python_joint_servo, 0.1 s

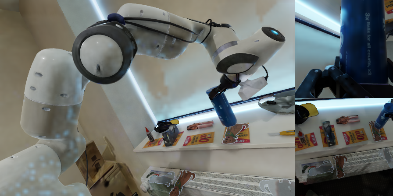R joints -53 46 29 -82 44 111 -116, 705 -189 221, 39 78 -49, -89 45 0, 73. Camera 44 -459 400, 64 77 -4, 67 -59 -45
arm.servo_j([-0.921, 0.807, 0.505, -1.423, 0.767, 1.935, -2.032])
arm.gripper.move(0.073)

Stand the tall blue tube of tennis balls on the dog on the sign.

arm.servo_j([-0.889, 0.876, 0.491, -1.354, 0.739, 1.933, -2.020])
arm.gripper.move(0.033)
